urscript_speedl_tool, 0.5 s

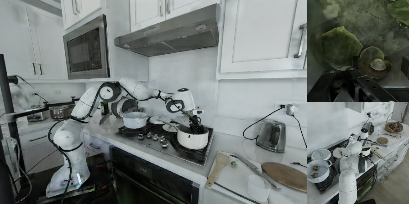R 303 361 755, 34 93 13, -43 3 90, 63. Camera 459, 0 16 99, 100 1 0

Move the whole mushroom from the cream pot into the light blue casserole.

speedl(in_tool([-0.009, -0.010, 0.026, 0.02, 0.00, 0.02]), a=5)
rq_move(71)
